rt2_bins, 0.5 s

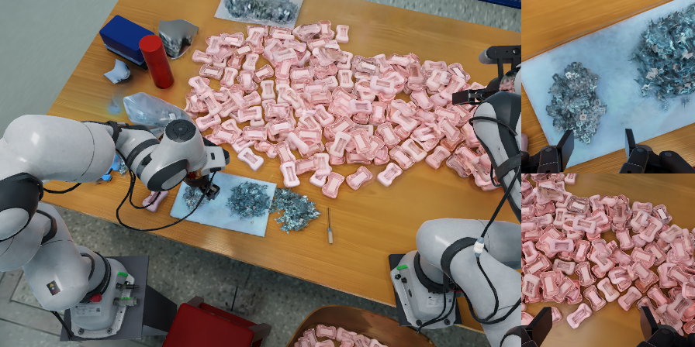R 348 -530 407, 47 1 -88, 1 -100 0, 90. L 250 180 97, -2 -2 -100, -57 -82 2, 56. Camera -227 12 1225, 43 -1 -90, -3 -100 0

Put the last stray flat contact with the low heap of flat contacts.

0 128 128 128 128 128 128 0 117 97 151 128 128 129 0
